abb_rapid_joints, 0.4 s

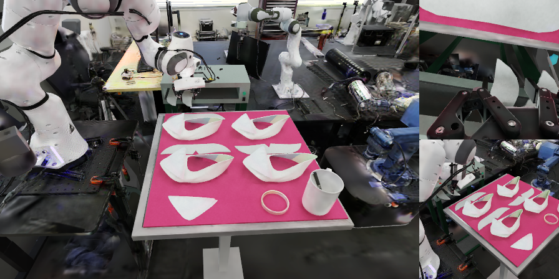R joints -9 38 41 -126 -30 160 -47, 453 372 57, 0 26 -97, -99 -15 -4, 61. Camera 531 -680 632, 2 78 -63, 100 -4 0
MoveAbsJ [-8.5,37.9,41.1,-126.0,-30.0,159.9,-47.3], vmax, fine, tool0;
g_MoveTo 61.1;

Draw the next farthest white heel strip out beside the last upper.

MoveAbsJ [-3.9,42.3,36.3,-123.9,-32.7,162.8,-46.3], vmax, fine, tool0;
g_MoveTo 61.2;
